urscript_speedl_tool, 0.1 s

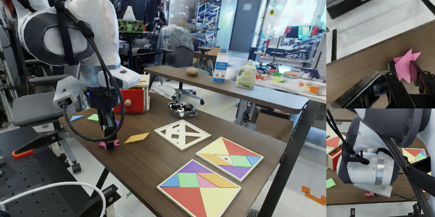R -138 301 432, 0 100 0, -42 0 91, 28. Camera 318, 2 41 91, 100 -4 0

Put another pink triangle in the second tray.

speedl(in_tool([-0.148, -0.112, -0.037, 0.04, -0.02, -1.16]), a=5)
rq_move(253)
